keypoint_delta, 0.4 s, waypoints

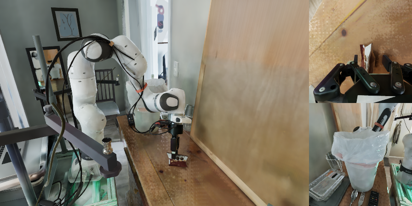R 103 603 775, -7 89 -46, 26 46 85, 59. Camera 635, 0 37 93, 100 0 0

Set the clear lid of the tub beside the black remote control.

R499496501499499497502502506
